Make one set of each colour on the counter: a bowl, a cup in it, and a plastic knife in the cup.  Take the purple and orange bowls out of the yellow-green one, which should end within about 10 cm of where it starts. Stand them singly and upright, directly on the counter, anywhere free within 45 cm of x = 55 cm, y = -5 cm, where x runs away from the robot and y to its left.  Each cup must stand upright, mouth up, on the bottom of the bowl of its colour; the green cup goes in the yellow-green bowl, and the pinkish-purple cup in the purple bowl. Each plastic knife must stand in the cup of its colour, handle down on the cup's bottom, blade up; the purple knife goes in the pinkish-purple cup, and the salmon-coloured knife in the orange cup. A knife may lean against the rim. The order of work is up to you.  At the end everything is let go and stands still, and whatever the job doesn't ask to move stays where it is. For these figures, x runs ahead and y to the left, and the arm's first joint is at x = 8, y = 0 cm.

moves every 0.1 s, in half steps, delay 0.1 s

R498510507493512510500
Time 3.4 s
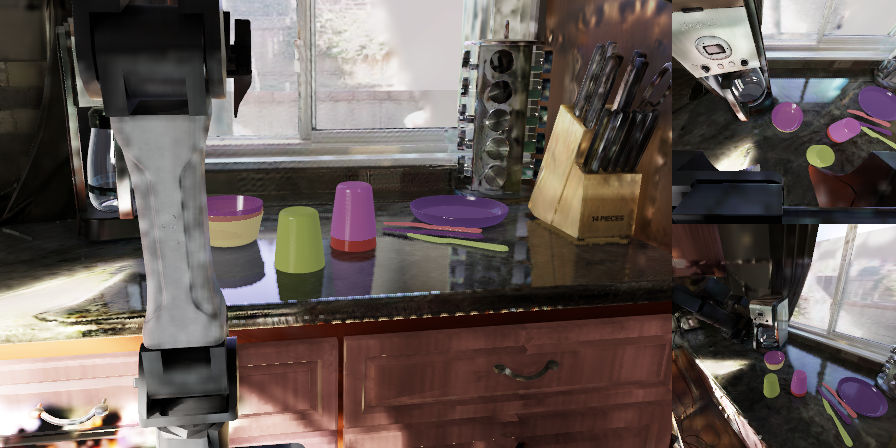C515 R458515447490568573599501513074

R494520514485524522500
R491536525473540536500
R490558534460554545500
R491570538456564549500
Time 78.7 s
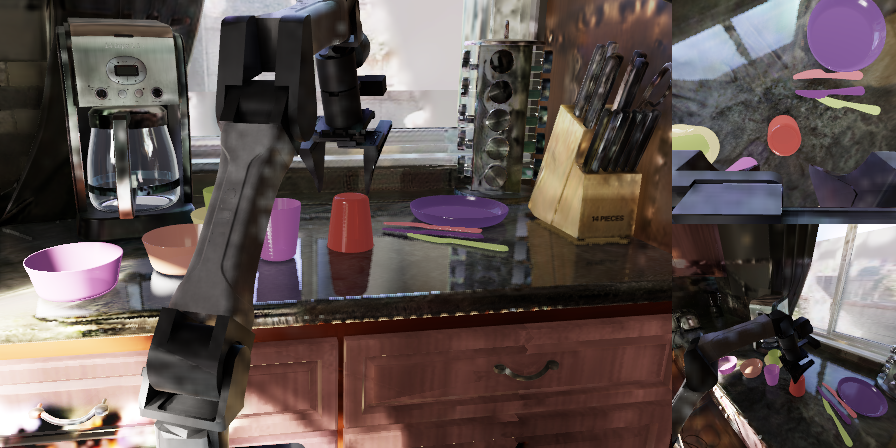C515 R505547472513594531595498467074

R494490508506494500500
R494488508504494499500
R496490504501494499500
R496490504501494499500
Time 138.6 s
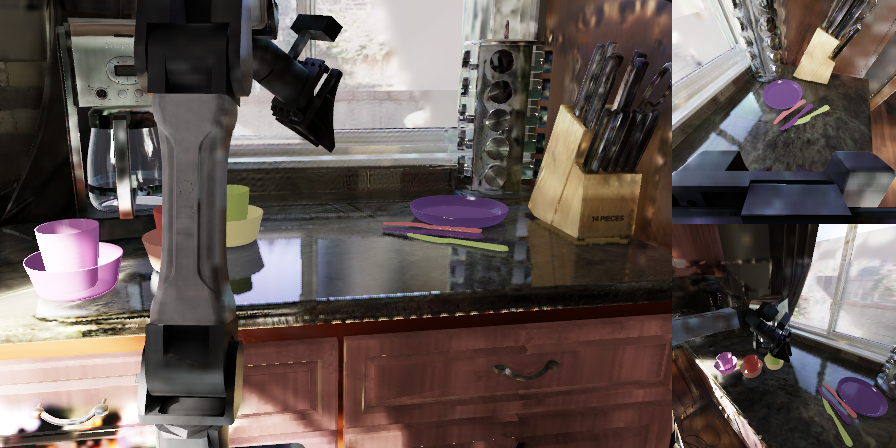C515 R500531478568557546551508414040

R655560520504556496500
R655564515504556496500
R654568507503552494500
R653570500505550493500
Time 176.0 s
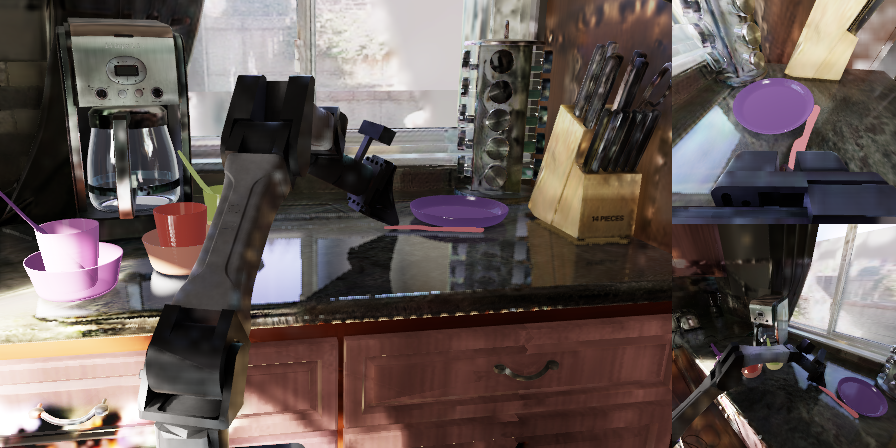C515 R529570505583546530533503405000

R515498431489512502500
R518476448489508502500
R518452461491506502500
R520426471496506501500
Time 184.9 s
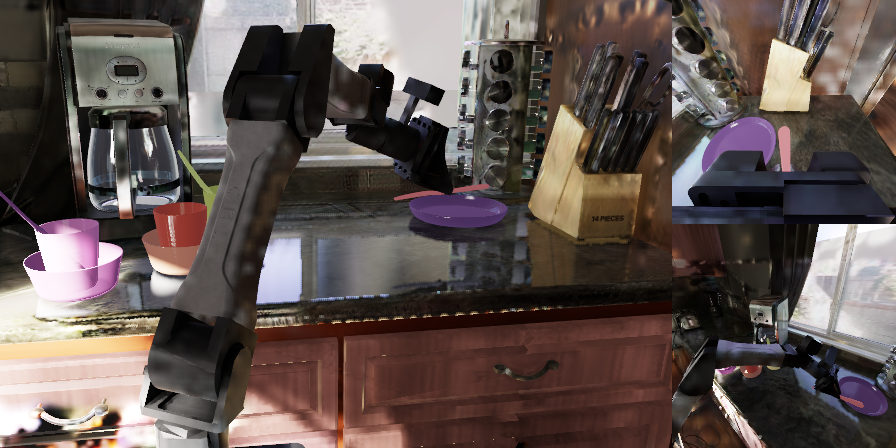C515 R548551491587539529527510404015

R376418514533480535500
R357390507541482544500
R350382500545484548500
R352386490543488553500
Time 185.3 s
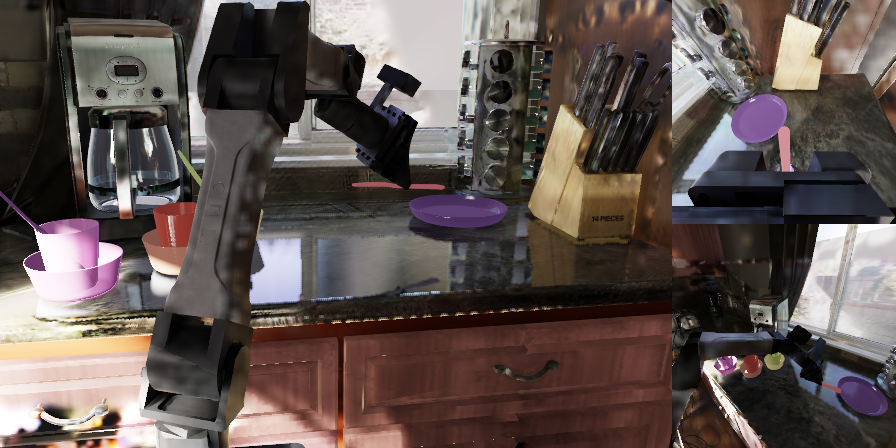C515 R527546489575554538534518408015

R353392483543490555500
R355396470539494557500
R357396460536496559500
R356404448527500562500
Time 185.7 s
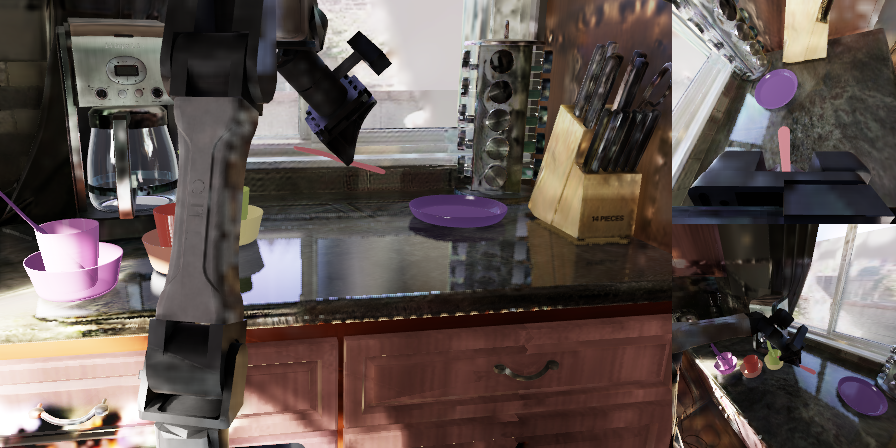C515 R503535482555568548532536412015

R358412444524502565500
R356418442521506567500
R355418441519510570500
R353426435508514574500
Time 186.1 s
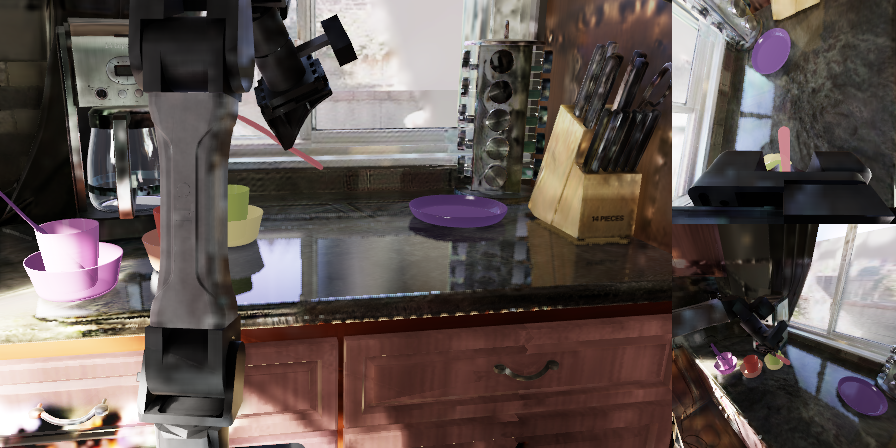C515 R480527468532581548519545413015

R350432438504516578500
R349442446497522579500
R350450450487526580500
R377458467485526569500
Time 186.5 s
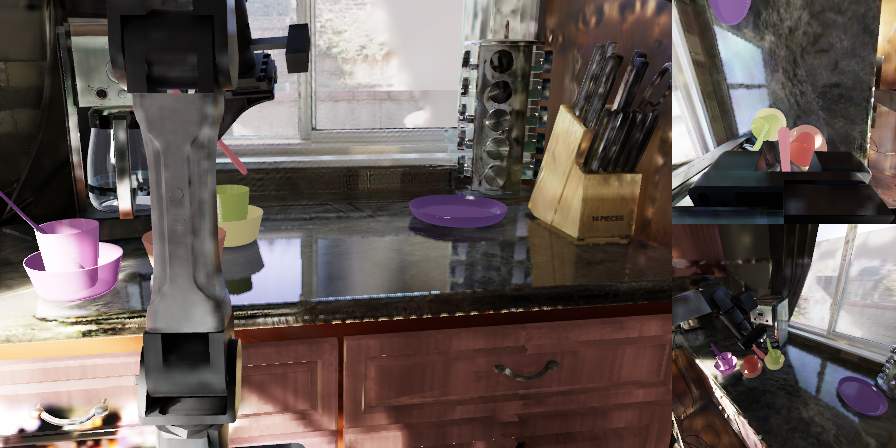C515 R456523455504591540498540409015

R403462483486524556500
R443464501496520537500
R473470509501514521500
R491476514505510512500
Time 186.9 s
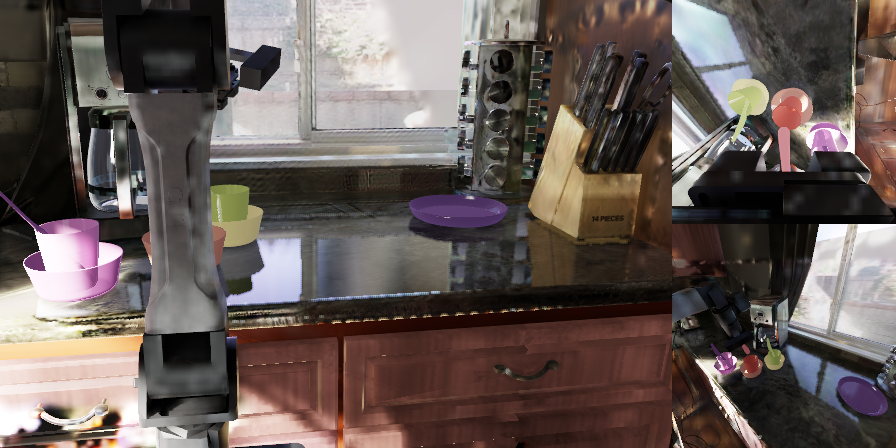C515 R442521450484594532480528406015

R495478513507506507500
R498480513507504505500
R498480513506504503500
R500480511507502502500
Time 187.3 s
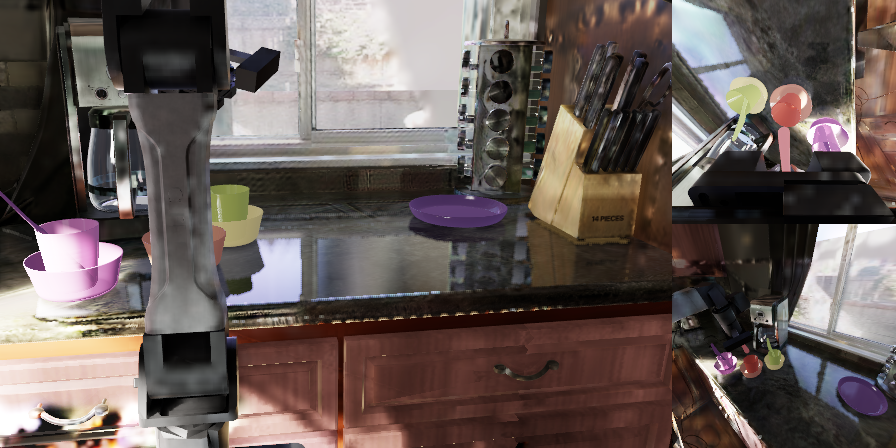C515 R441520450482593532477528407015

R501490510
R500502506
R500504506
R501504504
R501504504
R500502503
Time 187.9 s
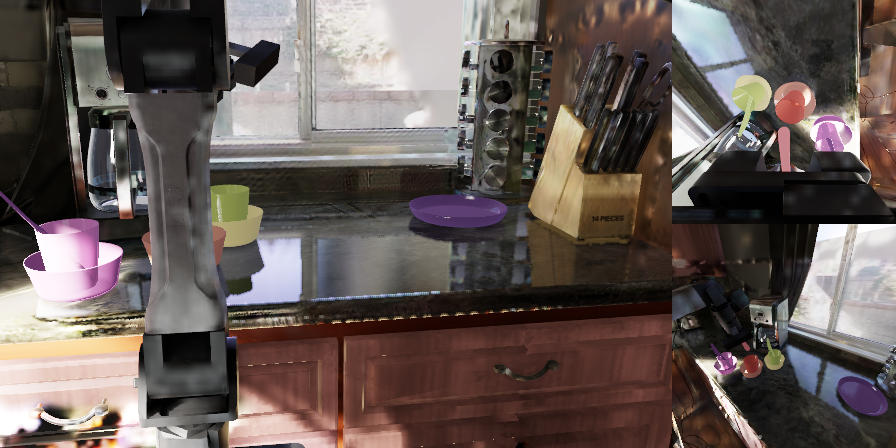C515 R441518451482592534476530408015

hold
hold
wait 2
R495520507493500498490
R491542514486500497490
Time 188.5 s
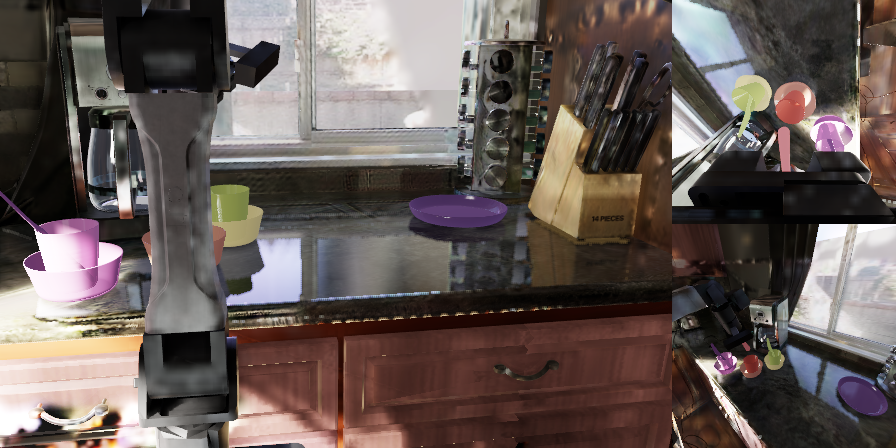C515 R441518451482592534476530407015

R491568519478502493490
R492582521473502492490
R499586517472502490490
R508588514471504489490
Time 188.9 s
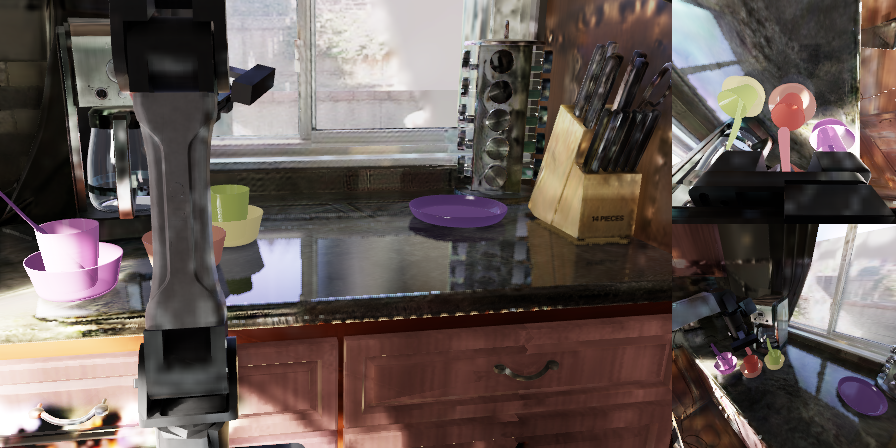C515 R439528455483596524477520405014

R514586509476504489490
R517586503479502489490
R517578495486502491490
R519578491488502492490
